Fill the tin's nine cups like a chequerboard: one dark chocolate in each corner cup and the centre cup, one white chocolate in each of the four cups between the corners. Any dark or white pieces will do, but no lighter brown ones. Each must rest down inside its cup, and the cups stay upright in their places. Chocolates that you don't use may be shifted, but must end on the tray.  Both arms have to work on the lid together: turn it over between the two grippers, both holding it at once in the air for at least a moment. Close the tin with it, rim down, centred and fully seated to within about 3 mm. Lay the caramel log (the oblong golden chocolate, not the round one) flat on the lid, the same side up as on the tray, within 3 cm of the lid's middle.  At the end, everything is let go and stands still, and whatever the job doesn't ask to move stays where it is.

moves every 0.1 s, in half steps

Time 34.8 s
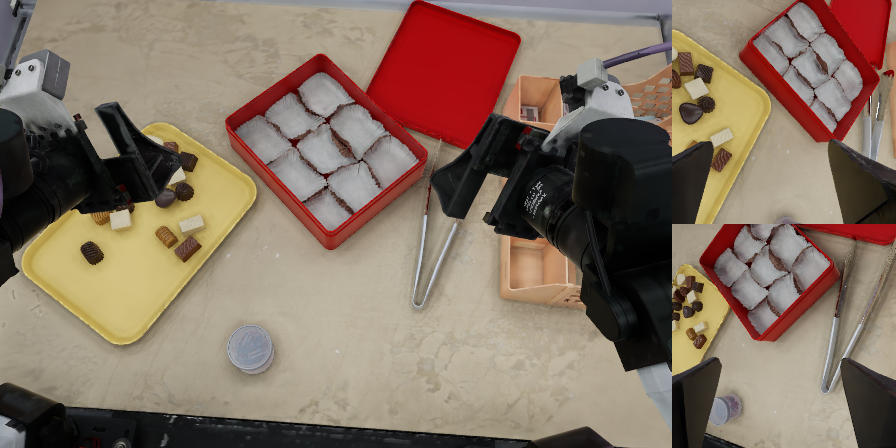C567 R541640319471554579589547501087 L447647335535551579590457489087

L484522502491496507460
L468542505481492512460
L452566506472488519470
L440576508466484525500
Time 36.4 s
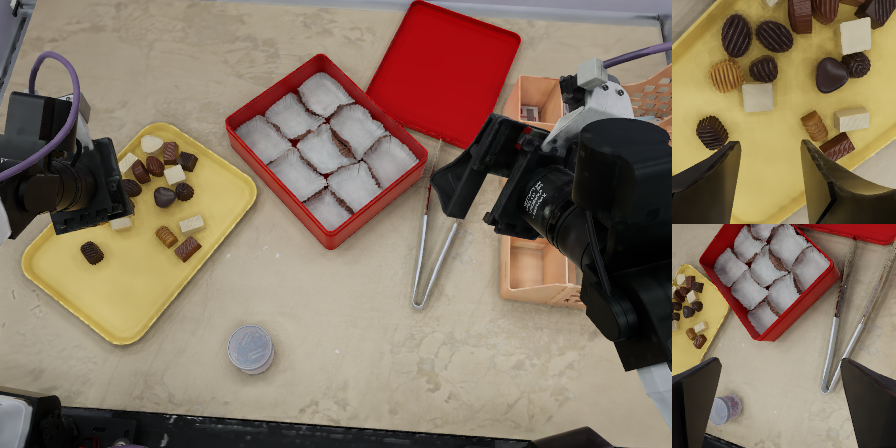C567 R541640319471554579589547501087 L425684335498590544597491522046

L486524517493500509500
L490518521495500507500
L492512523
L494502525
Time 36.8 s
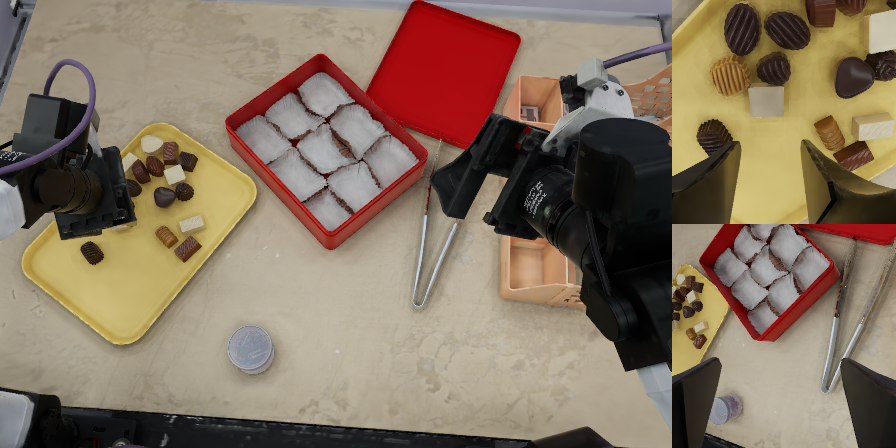C567 R541640319471554579589547501087 L423691334496593536597496523046

L494496525504500504500
L494498523500500504500
L494504521
L494506521498500504500
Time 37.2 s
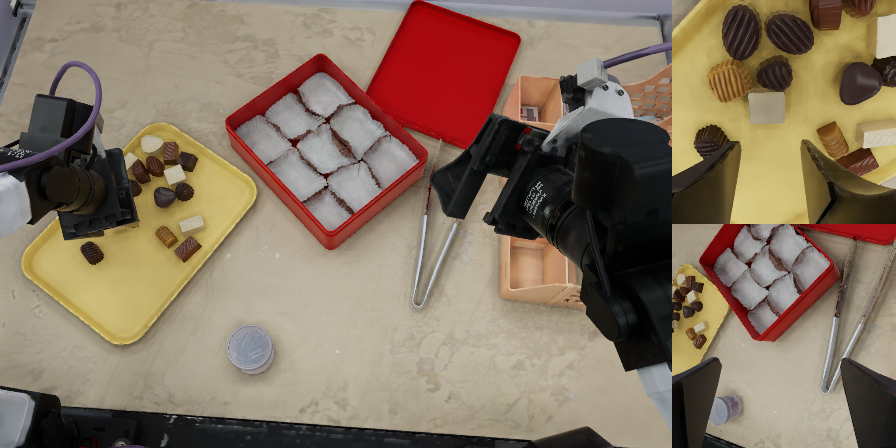C567 R541640319471554579589547501087 L423694334495594534597497523046

L494502523498500504500
L494494525
L496488524
L496484522506500501500
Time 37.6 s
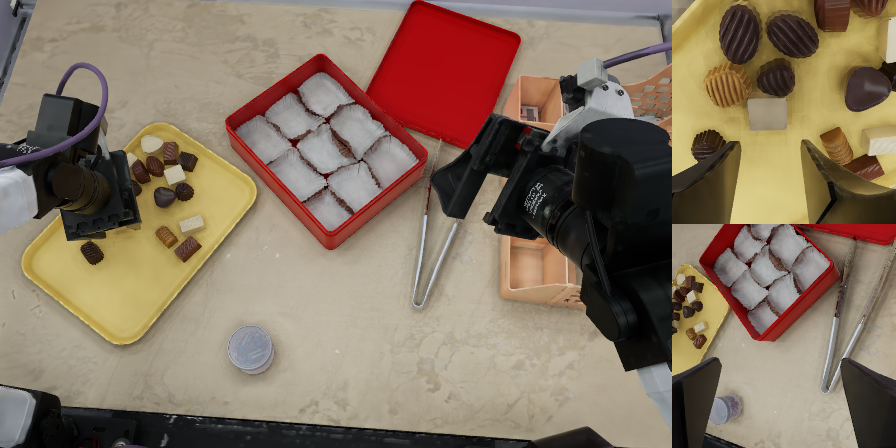C567 R541640319471554579589547501087 L423696334494595531597498524046

L496482522506500501500
L496482522506500501500
L496482522506500501500
L496486518
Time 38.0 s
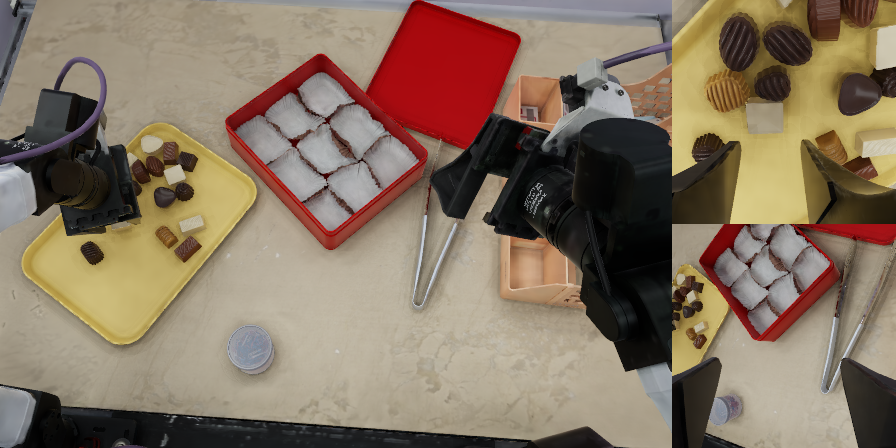C567 R541640319471554579589547501087 L423694335494594533597498523046

L495494509
L494500501
hold
hold
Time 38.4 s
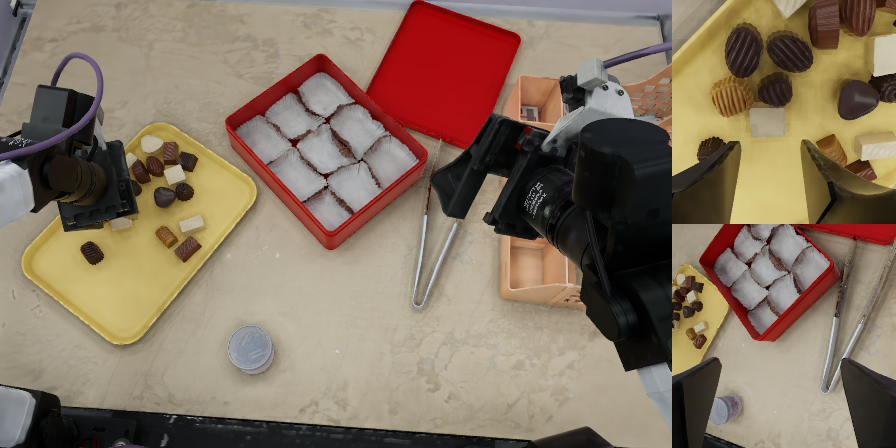C567 R541640319471554579589547501087 L423693337494594534597498524046

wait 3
L500508500496500500500
L498516502494500501500
L496520502492498501500
L496520502492498501500
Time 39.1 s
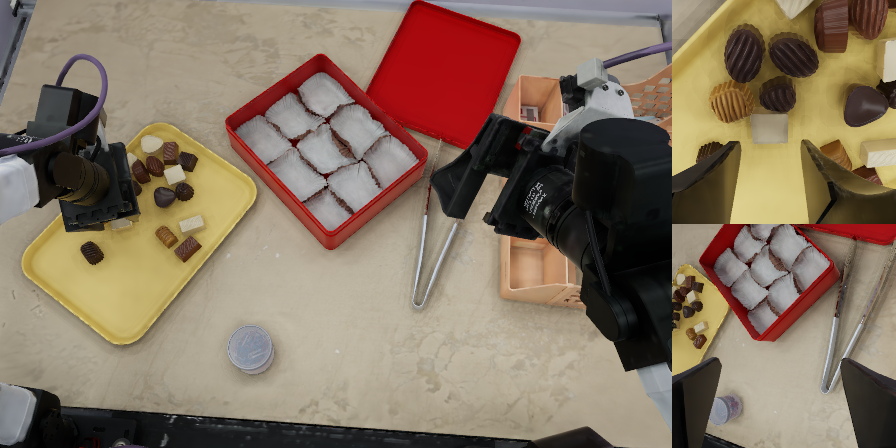C567 R541640319471554579589547501087 L422695337493595531597499524046

L498512502
L500510502496500500500
L500512502494500501500
L500514502494500501500
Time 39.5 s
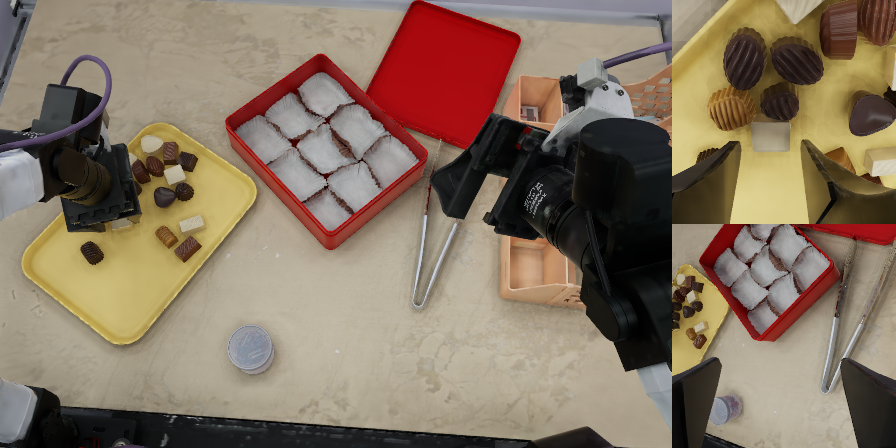C567 R541640319471554579589547501087 L422698337492596528597501524046

L500510500
L500506496
hold
hold
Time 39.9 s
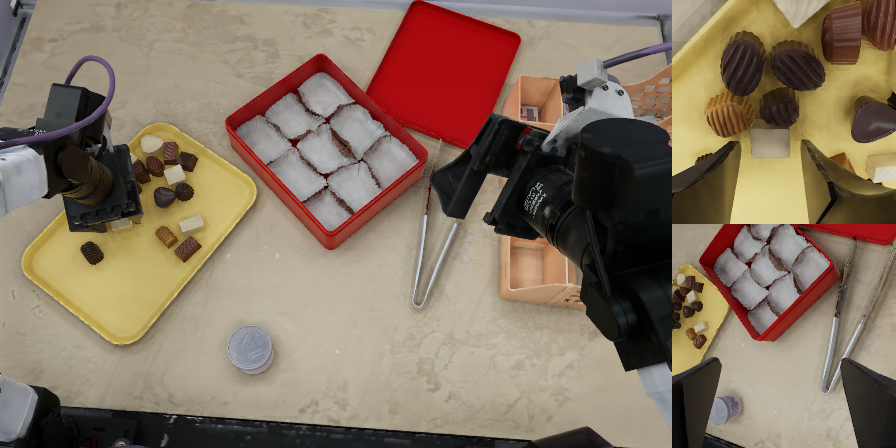C567 R541640319471554579589547501087 L422699337492596527597501524046

L500500498500500500461
L500500498500500500461
L500500498500500500474
L500500498500500500481
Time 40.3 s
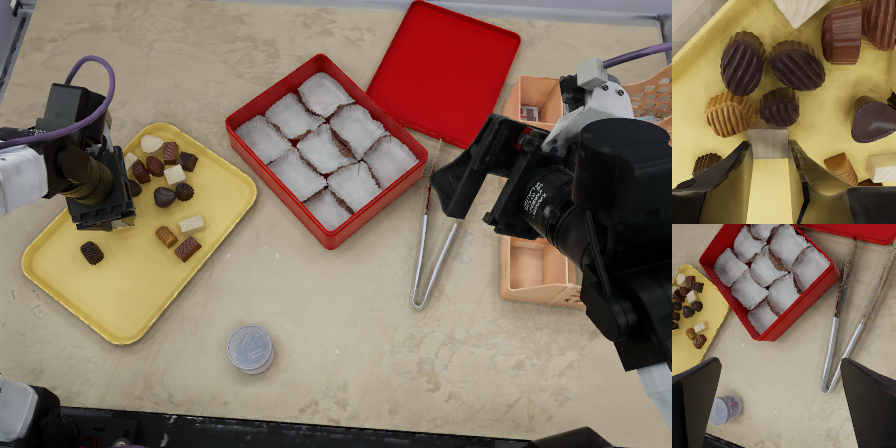C567 R541640319471554579589547501087 L422699337492596527597501524027

L500500498500500500481
L500500498500500500481
L500470498510500499490
L500442498522500496490
L506402499524502496490
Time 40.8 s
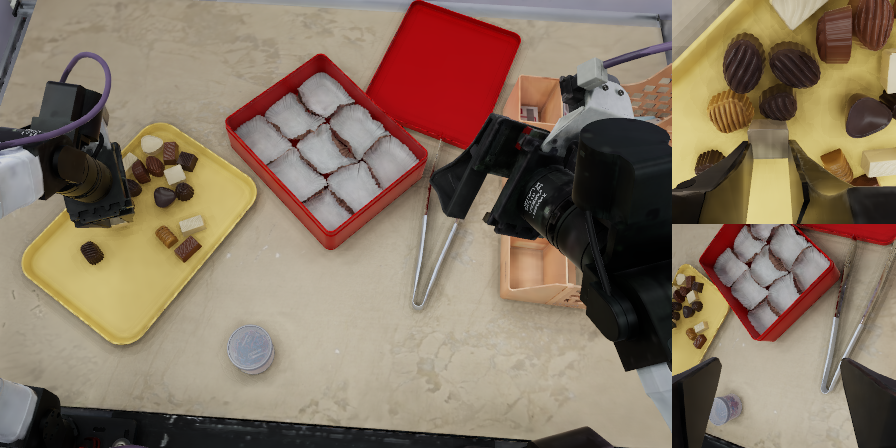C567 R541640319471554579589547501087 L422695338493595532597499524027

L510376499520504498490
L535386511510516501490
L559398529504528504490
L578436535503538508490
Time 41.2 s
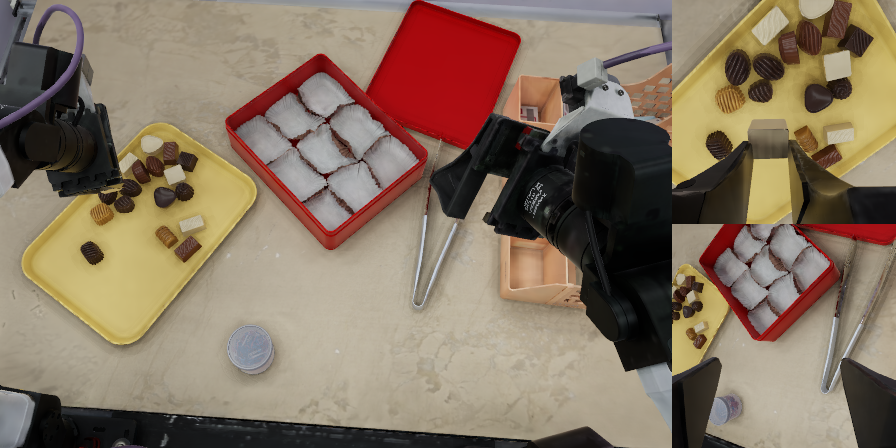C567 R541640319471554579589547501087 L426676344496590543598496518027

L585472532499542508490
L566502522497534510490
L563508526499534510490
L568500538505536508490
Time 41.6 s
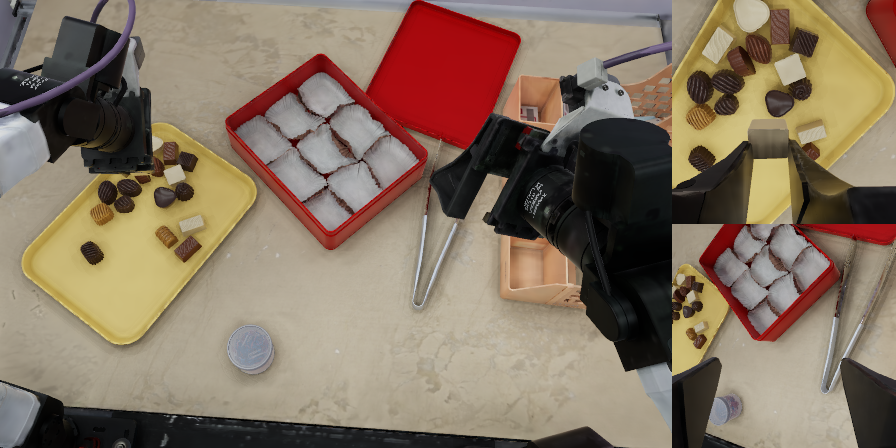C567 R541640319471554579589547501087 L437675348500591542600500500027

L566492540507534505490
L575492547509536505490
L579494549511538505490
L575494545510534503490
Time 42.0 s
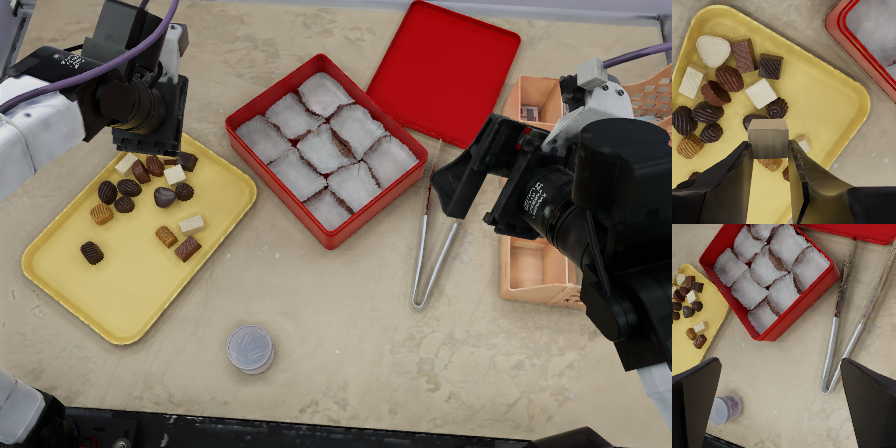C567 R541640319471554579589547501087 L446675355503590544599504484027

L581494549512536503490
L583492552512538503490
L579490549512536501490
L585492550512538501490
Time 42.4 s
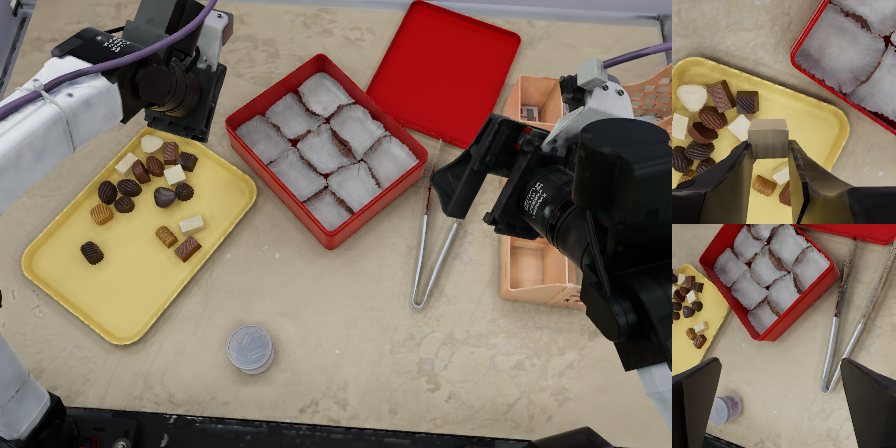C567 R541640319471554579589547501087 L455675362507589546595508469027

L587494548512540501490
L583492544510536499490
L589494544510540499490
L592494544510542499490
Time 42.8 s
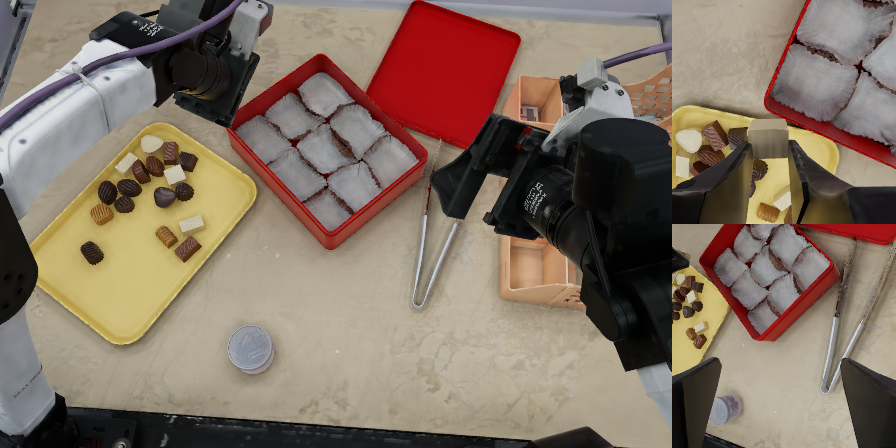C567 R541640319471554579589547501087 L464674369512587548589513455027

L584492538508540499490
L590498536506542501490
L587502530504542502490
L583502526504540502490
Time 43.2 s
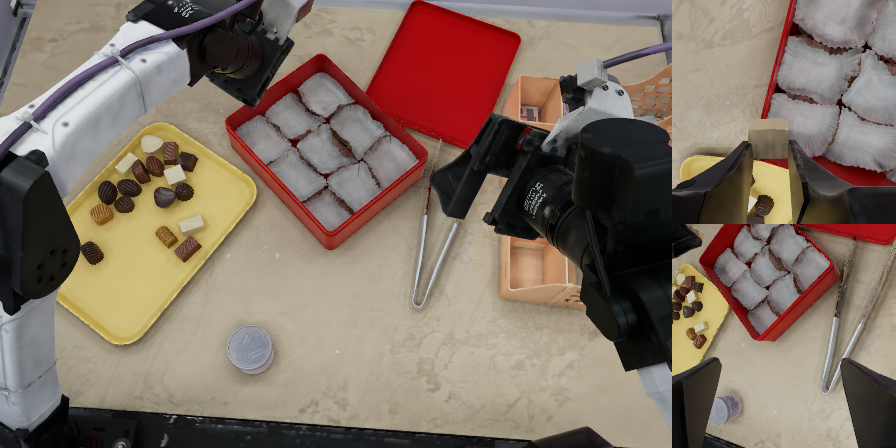C567 R541640319471554579589547501087 L474674378519584550580517442027

L576510519502536502490
L565514510498532502490
L559514508498528502490
L553514503498526500490
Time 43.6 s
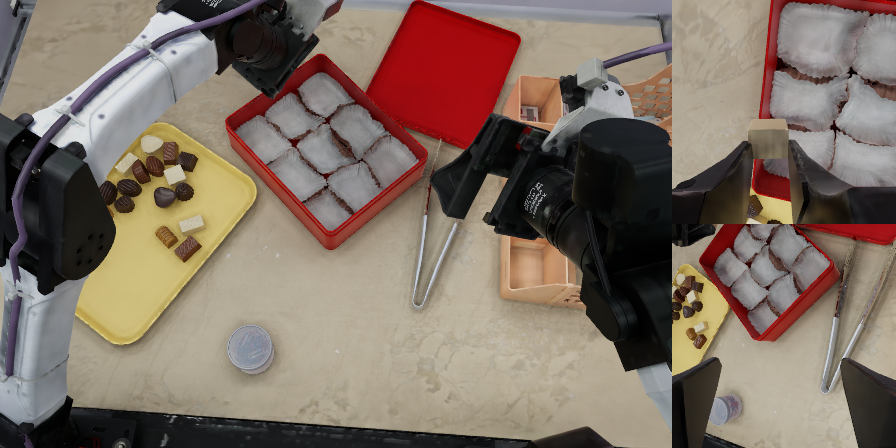C567 R541640319471554579589547501087 L481675382522584549573520434027

L546512496496522500490
L539512492496518498490
L537512490496514498490
L533518489494512499490
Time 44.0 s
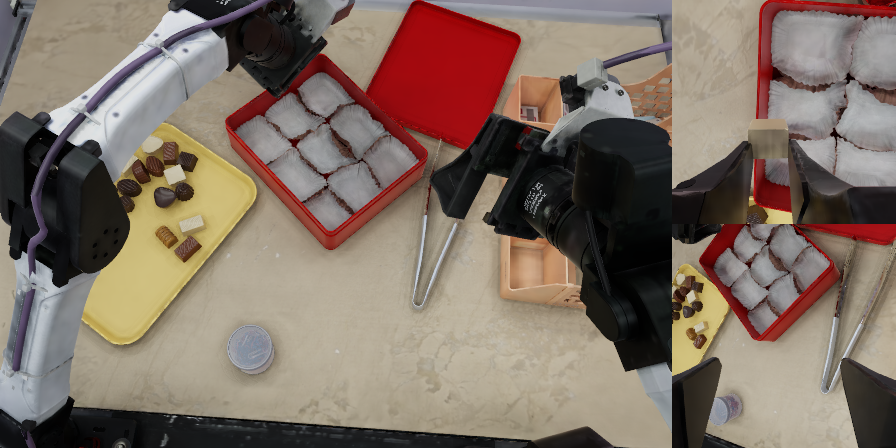C567 R541640319471554579589547501087 L483677384522585547568521430027

L533520489494512499490
L533522489494512497490
L533518487496510496490
L531510487495510494490
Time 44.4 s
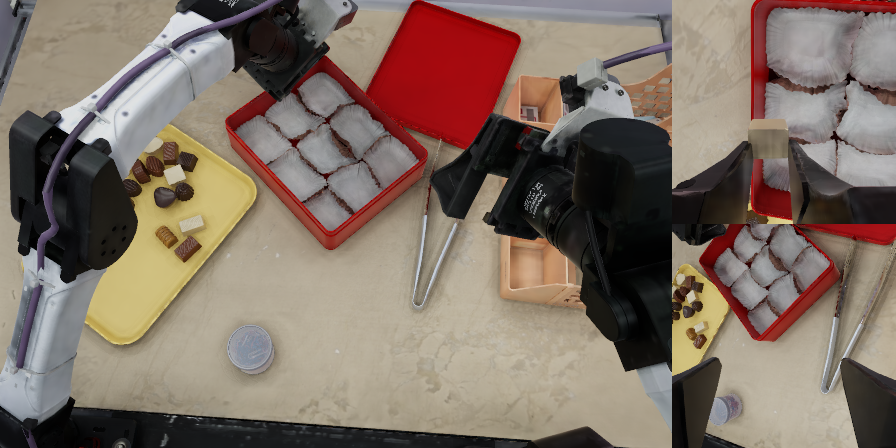C567 R541640319471554579589547501087 L483680384522586545567521428027

L531504489497508494490
L531504489497508494490
L531504489497508494490
L531504489497508494490
L527502489497508494490
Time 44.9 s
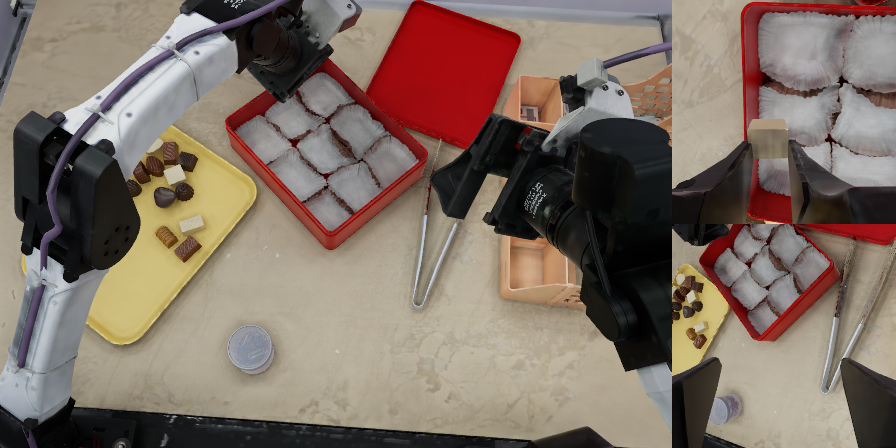C567 R541640319471554579589547501087 L485680383523586545566520427027

L519500492500504496490
L508498497
hold
L498498504
